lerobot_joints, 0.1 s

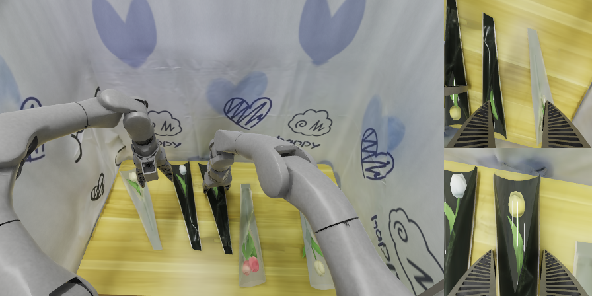R joints 37 17 -160 -50 -173 -38 -19, 626 49 29, 27 9 -96, 22 -97 -3, 85. L joints -59 42 142 -89 -3 -37 -57, 543 257 179, 12 4 -99, -30 95 0, 94. Camera -51 -7 937, 71 3 -70, 4 -100 -1
{"right_j1.pos": 36.7, "right_j2.pos": 16.9, "right_j3.pos": -160.2, "right_j4.pos": -49.8, "right_j5.pos": -173.5, "right_j6.pos": -38.0, "right_j7.pos": -19.0, "right_grip.pos": 70, "left_j1.pos": -59.4, "left_j2.pos": 41.7, "left_j3.pos": 142.4, "left_j4.pos": -89.4, "left_j5.pos": -3.4, "left_j6.pos": -37.1, "left_j7.pos": -56.9, "left_grip.pos": 79}

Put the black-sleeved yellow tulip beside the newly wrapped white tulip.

{"right_j1.pos": 35.6, "right_j2.pos": 17.0, "right_j3.pos": -160.4, "right_j4.pos": -48.9, "right_j5.pos": -173.8, "right_j6.pos": -37.4, "right_j7.pos": -18.7, "right_grip.pos": 70, "left_j1.pos": -59.4, "left_j2.pos": 41.7, "left_j3.pos": 142.4, "left_j4.pos": -89.4, "left_j5.pos": -3.4, "left_j6.pos": -37.1, "left_j7.pos": -56.9, "left_grip.pos": 79}
